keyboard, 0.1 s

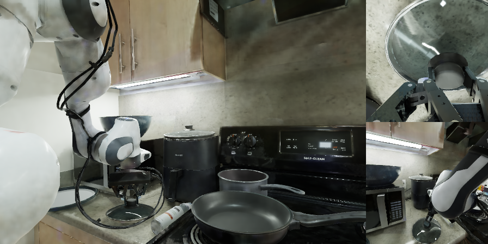R -213 309 793, -6 95 32, -98 0 -19, 41. Camera 318, 0 0 100, 100 3 0

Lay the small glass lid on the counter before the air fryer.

> z40
